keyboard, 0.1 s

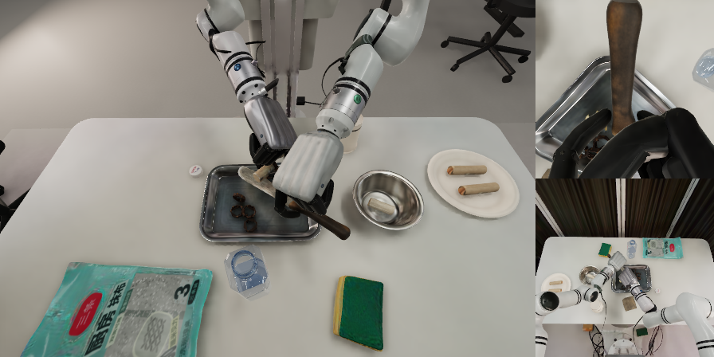R -20 381 260, 1 99 -11, 71 -8 -70, 20, tips -32 95 116, -51 112 136, -39 71 78, -49 76 61, -64 78 50. L 47 374 172, -12 99 -6, -71 -13 -69, 23, tips 20 95 119, 42 117 141, 33 73 79, 47 77 69, 61 81 58. Camera 469, -4 84 54, 100 4 0

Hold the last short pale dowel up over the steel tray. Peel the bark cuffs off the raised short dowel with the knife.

R> a2 s2 k3 e1 j3 x20 L> a2 r3 s2 i2 q1 l2 x23
